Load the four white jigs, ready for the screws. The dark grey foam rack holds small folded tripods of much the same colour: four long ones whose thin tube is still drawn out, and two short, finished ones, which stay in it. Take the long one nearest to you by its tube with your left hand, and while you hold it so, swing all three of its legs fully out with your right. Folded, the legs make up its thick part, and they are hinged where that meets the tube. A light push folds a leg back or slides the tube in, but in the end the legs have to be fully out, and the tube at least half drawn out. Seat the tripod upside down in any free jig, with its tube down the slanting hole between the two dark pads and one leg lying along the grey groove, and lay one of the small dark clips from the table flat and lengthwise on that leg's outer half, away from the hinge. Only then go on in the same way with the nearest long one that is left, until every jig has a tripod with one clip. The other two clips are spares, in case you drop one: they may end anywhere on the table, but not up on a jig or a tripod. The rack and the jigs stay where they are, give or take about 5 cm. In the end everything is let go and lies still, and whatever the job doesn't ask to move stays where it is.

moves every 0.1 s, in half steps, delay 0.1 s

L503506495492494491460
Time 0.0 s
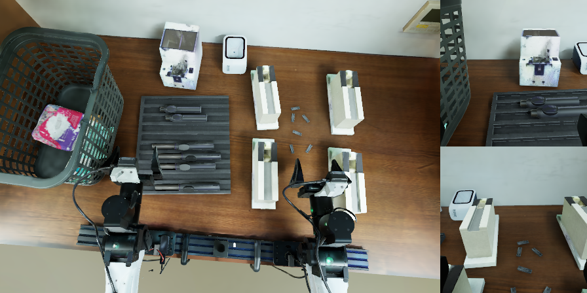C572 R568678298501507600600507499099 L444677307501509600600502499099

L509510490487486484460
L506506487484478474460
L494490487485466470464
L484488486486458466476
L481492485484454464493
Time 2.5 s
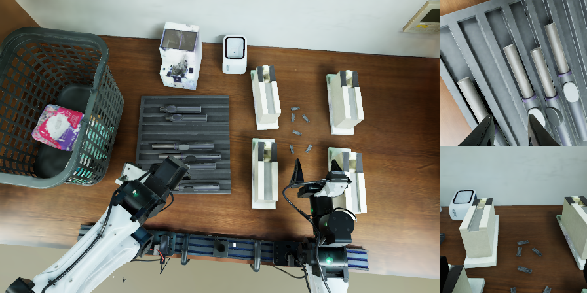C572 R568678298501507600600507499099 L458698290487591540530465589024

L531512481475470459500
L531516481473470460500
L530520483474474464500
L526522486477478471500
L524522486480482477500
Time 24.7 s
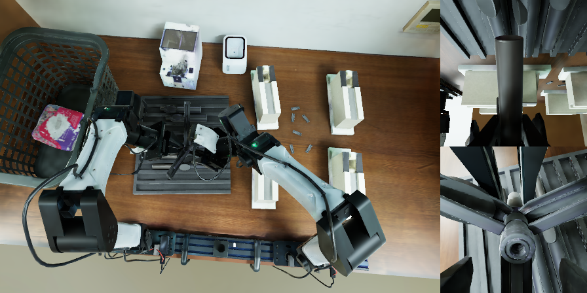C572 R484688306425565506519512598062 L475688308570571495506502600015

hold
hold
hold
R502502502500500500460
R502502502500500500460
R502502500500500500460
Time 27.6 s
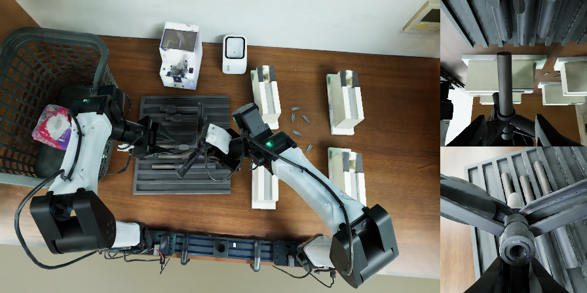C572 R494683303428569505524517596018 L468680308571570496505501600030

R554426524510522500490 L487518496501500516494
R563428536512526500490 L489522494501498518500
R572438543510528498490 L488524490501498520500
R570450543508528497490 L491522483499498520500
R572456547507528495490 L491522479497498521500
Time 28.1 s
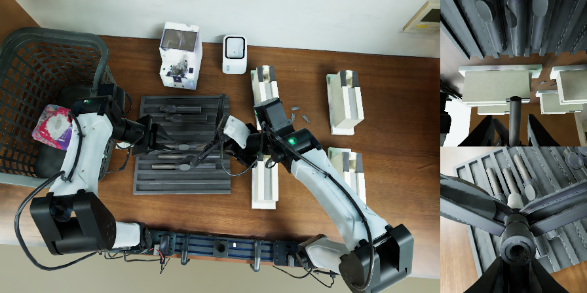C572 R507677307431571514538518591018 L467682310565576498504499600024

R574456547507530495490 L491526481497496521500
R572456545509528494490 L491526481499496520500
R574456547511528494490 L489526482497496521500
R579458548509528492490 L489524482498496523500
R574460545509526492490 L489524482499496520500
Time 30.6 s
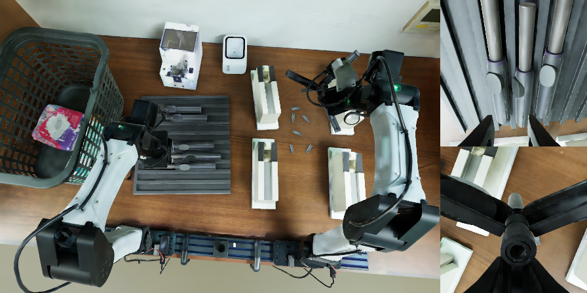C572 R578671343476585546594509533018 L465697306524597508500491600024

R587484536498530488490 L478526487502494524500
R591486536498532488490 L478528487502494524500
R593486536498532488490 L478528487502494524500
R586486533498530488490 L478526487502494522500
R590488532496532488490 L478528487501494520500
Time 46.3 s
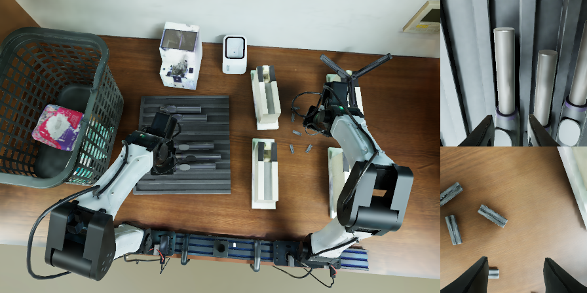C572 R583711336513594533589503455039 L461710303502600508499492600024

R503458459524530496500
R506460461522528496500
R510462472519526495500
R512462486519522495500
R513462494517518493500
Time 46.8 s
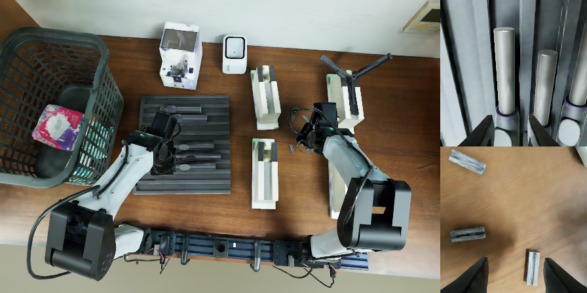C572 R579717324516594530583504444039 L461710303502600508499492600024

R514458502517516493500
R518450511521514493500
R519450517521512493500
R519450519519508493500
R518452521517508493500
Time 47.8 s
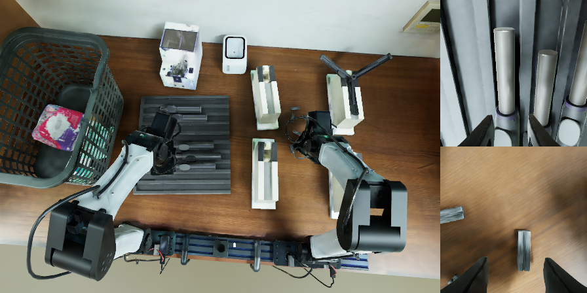C572 R579720319518594528580503440039 L461710303502600508499492600024

R518462521513506494500
R518462521513506494500
R518462521513506494500
R518462521513506492500
R517462519513504494500
R513464520513502496500
R509466521512502496500
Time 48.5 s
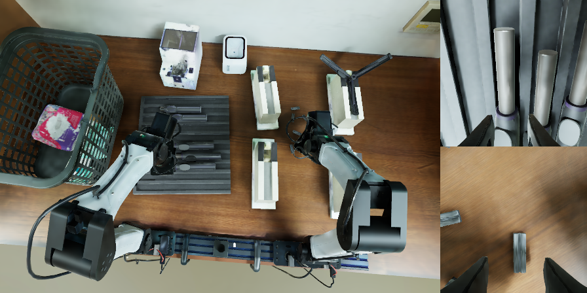C572 R580719320520593529579502439039 L461710303502600508499492600024

R507476515508502499500
R506486511
R503492506
R501496504
hold
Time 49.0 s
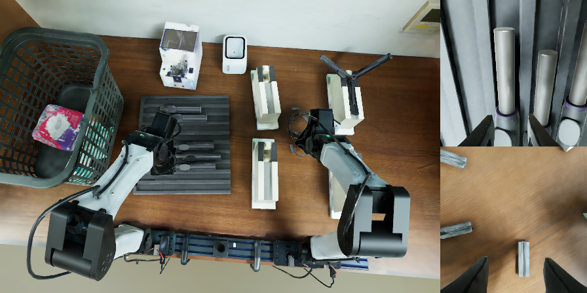C572 R580716322522592533579503438039 L461710303502600508499492600024

hold
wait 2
R505520495494500501500
R509538490486500500500
R506548487484498501500
R501556484482498501500
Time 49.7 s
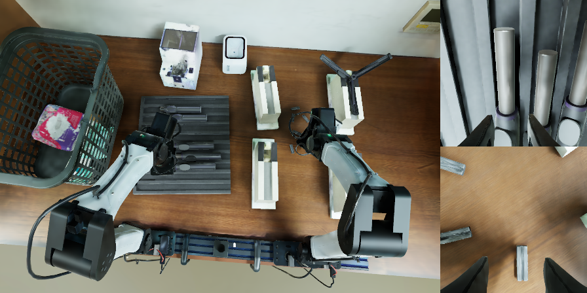C572 R582717323522592531578503437039 L461710303502600508499492600024

R498560476480498501500
R498562476480496501500
R496552478482496501500
R497538484488496502500
R498528488490496502460
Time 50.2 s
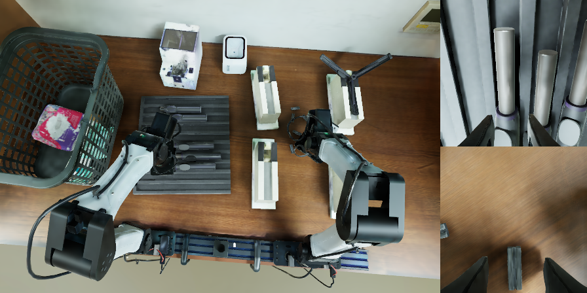C572 R582723320522594525578499437039 L461710303502600508499492600024

R498526488492496501460
R496526488492496501485
R496526488492496501492
R496524488492496501492
R496524488492498501492
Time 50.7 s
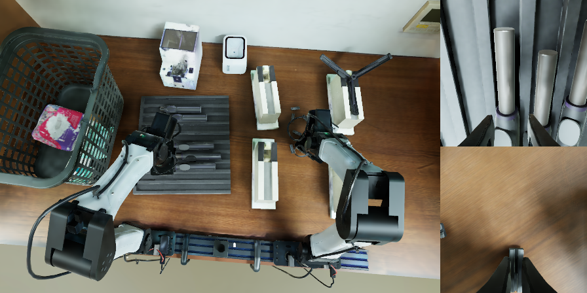C572 R582723320522595524578498438008 L461710303502600508499492600024

R496490501502498502492
R498456512514498500492
R499424516514490500492
R497392519516482497492
R502374526514472498492
R505370534514466498492
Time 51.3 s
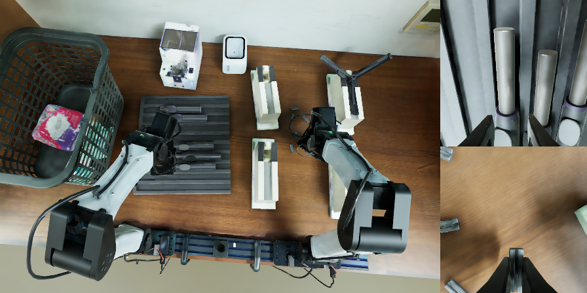C572 R582712321521594528582499443008 L461710303502600508499492600024

R525384543510462496492
R537396551508458497492
R548418557508458497492
R550444557506458497492
R535476541498464498492
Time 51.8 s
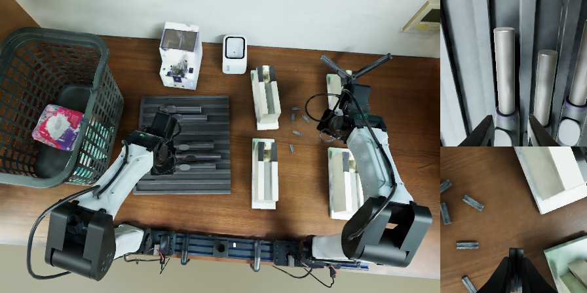C572 R593693332517591538592500460008 L461710303502600508499492600024

R533484539496464499492
R538476548498464498492
R538474546502470500492
R540474546502470500492
R538476545500468500492
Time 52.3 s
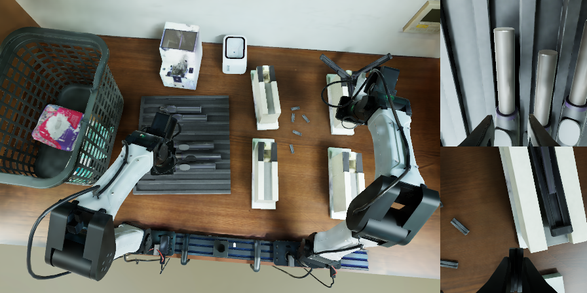C572 R603689341512592538597497476008 L461710303502600508499492600024

R531480542502472500492
R528486538502474500492
R522492533500476502492
R521494531500478502492
R511506520499484504492
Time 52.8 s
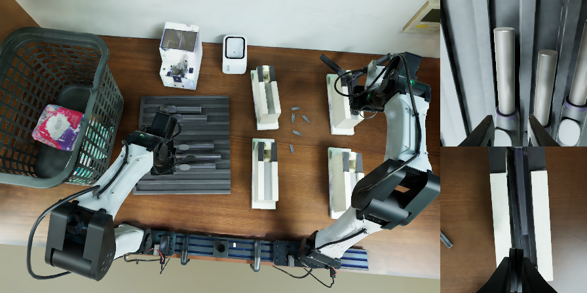C572 R611687348508592539599496489008 L461710303502600508499492600024

R502514514499488504492
R498518511497490505492
R495514507499492504492
R495512505499494504492
R494512503499496506492
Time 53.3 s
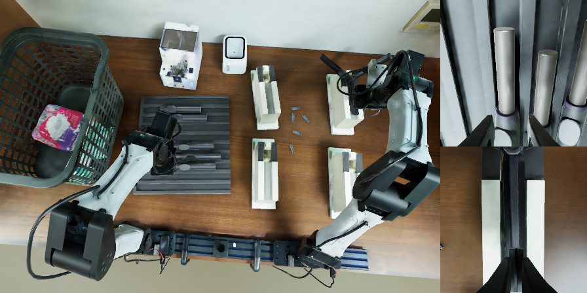C572 R613690350506592538600496494008 L461710303502600508499492600024

R492516503499498506492
R492520503499498506492
R492514503
R492512501
R492512499
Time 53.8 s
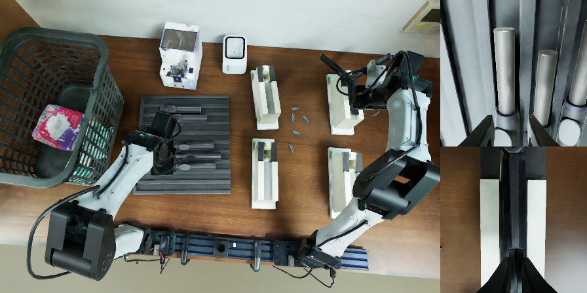C572 R613692350506593537600497494008 L461710303502600508499492600024

R492512499
R492512499
R492512499
R494512499
R493512497
R495508497
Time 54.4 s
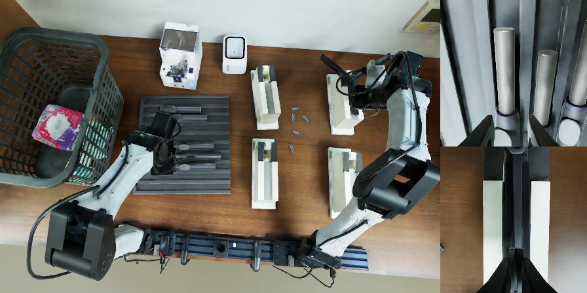C572 R612692351504593538600498494008 L461710303502600508499492600024

R497504496
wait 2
R503512495496500501492
R505524493494500501492
R505530493492500503492
R503532495492500503492
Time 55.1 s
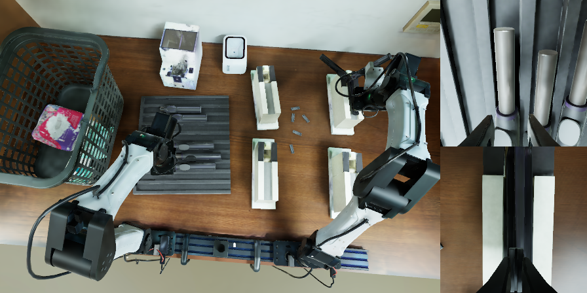C572 R612696350502594535600500495008 L461710303502600508499492600024

R502522498
R500514498
R498510498
R498510498
R500508498498500500514 L500512500494500501500
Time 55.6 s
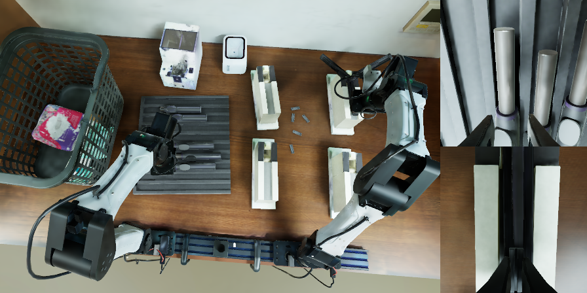C572 R613698350502594534600500495008 L461710303502600508499492600024

R498506498498500500505 L500524500490500502500
R500488500502500498500 L500530500488500504500
R500470500504500497500 L501526504492500503500
R500470500 L501514506
R500456498507500495500 L501510506
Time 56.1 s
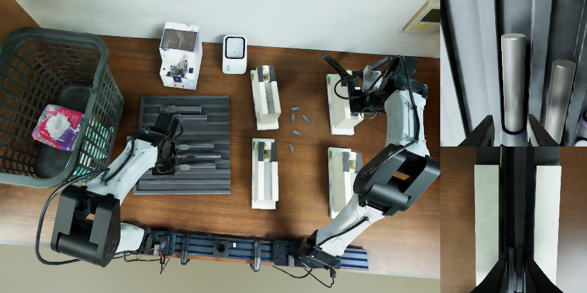C572 R613698350501594534600501495013 L461716302500600501499499600024

R502446498509500494500 L501510506498500500500
R501438496511500492500 L500512502
R499432494513500492500 L500512502
R499432494513500492500 L501508504498500500500
R501434494513500492500 L500508502
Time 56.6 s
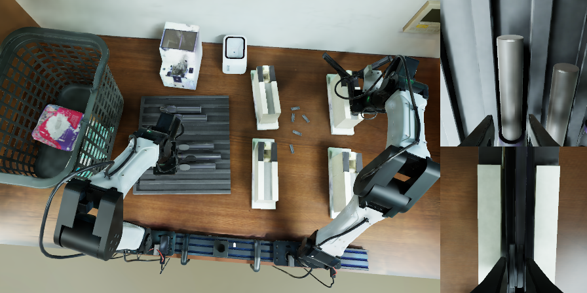C572 R612696349502594535600500495013 L461718303500600500499500600024

R503438493511500492500 L500510502
R503438493511500492500 L501510504498500500500
R503436493513500492500 L500512502
R503438493513502494500 L500510500496500501500
R503444493511502494500 L500506502
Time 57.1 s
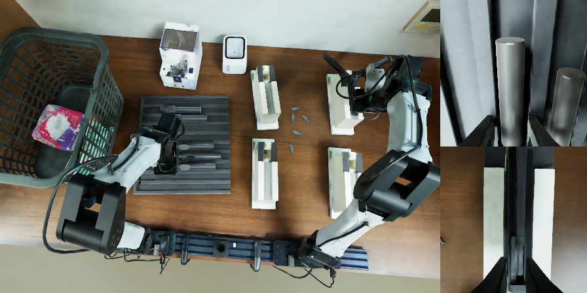C572 R612693348503593537600499495013 L461719303499600498499502600024

R504448497509502494500 L500506502
R502454498509500494500 L500506502
R502454498509500494500 L500506502
R502454498509500494500 L500506502
R502454498509502494500 L500506502
R502458498507502495500 L500506502
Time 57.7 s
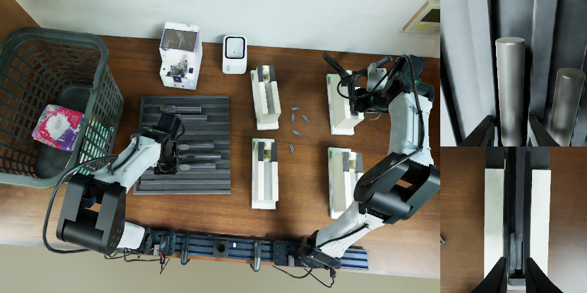C572 R612689348504592539600498495013 L461719303499600498499502600024

R502474498 L500506502
R502492500 L500506502
L500506502
L500506502
L500506502
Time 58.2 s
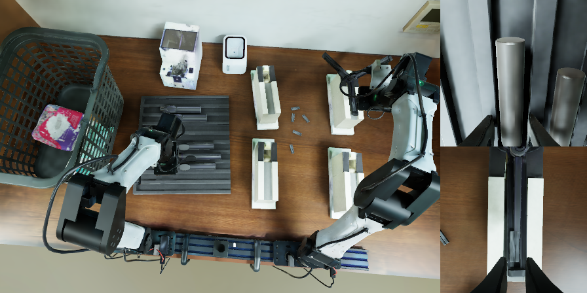C572 R612686348505591541600497495013 L461719303499600498499502600024

L500506502
L500506502
L500506502
L500506502
L500506502
L500506502
L500506502
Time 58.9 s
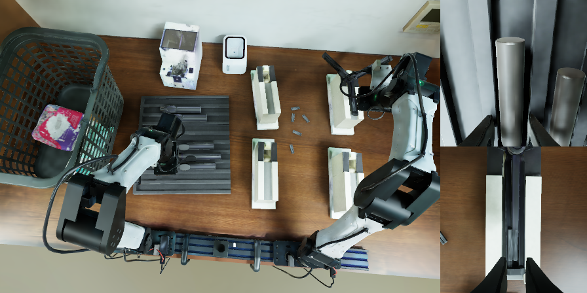C572 R613686348506591541600496494013 L461719303499600498499502600024

L500506502
R500504500 L500506502
R500504500 L500506502
R493478497499496506486 L500508502
R487452492496494511486 L500510502
R466442491498490514500 L500510502498500500476
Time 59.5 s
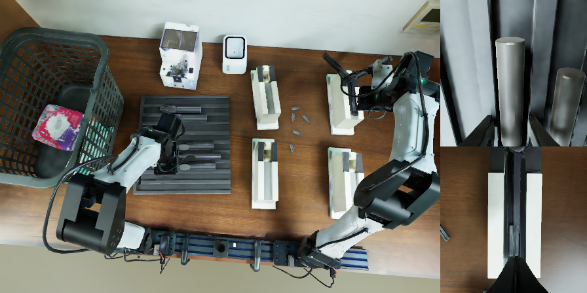C572 R612681346504592538600498495000 L461719303499600498499502600024

R447454488499488518500 L500510502498500500476
R443476485497488519500 L499508496496500501485
R431476485501488518500 L499488496502500498485
R414470484503486518500 L499468496508500497485
R412468480503486518500 L500456500513500496490
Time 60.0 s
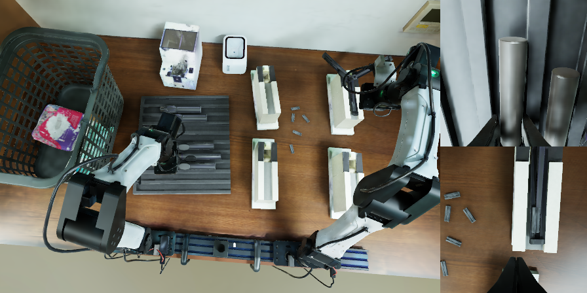C572 R604676342494594534600507499000 L461719304499600499499501600015

R408464470501488518500 L507436503516502485490
R407470464499490520500 L513426506514502475490
R413478465497490519500 L517432505512504472490
R409480466497490521500 L525434516508504464490
R407480463497490521500 L530436521508506460490
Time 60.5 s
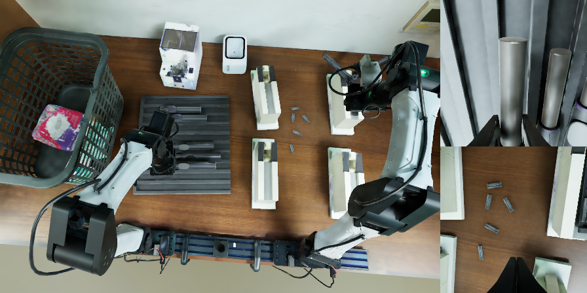C572 R589671338485593532599515504000 L462710302510599503499497600015

R413480464497492521500 L530440521506506461490
R411476462497492521500 L534440521505508459490
R408476460497492521500 L536438521505508457490
R413482462495492521500 L534442521505506459490
R411480462495490521500 L535444519503506457490
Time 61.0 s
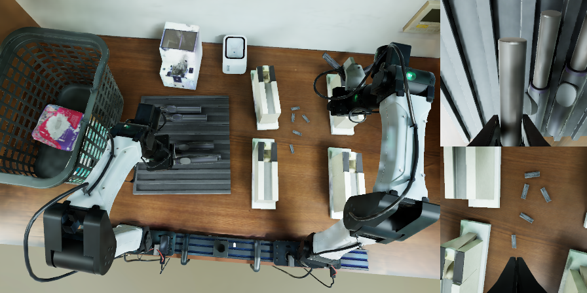C572 R574666332475592529597524509000 L466703304532595501500499600015

R408480458494490523500 L535444517501508455490
R415482461495492521500 L533448517501508459490
R412480460495492521500 L533446517503508457490
R410478456493492521500 L535444517503506455490
R416482457493492521500 L531446517503506459490
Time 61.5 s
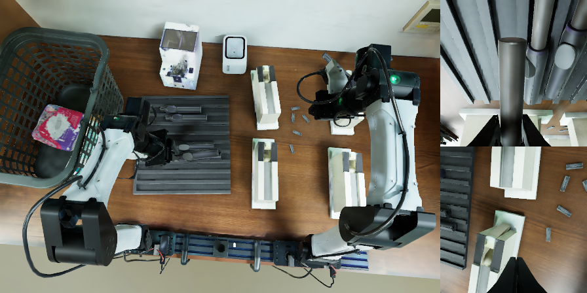C572 R560663327465590525594533512000 L470697305552586496503503600015

R416482457493492521500 L531446517504506461490
R413480453491492522500 L529448518504504461490
R418482457493492521500 L525452516504504465490
R416480455493492521500 L519460515504502473490
R413480453491492522500 L512466514507502481490
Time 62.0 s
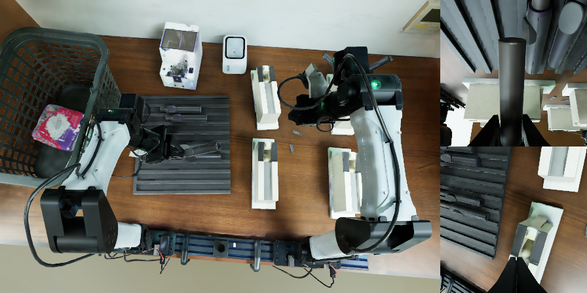C572 R545659321456588520590541516000 L474692306566575492506505600015

R420482456491492522500 L508470513508500487490
R418482455491492522500 L506474511506498489490
R415480453491492522500 L506474511505498491490
R420480456491492522500 L504476512505498491490
R420478456491492522500 L504480510505498493490
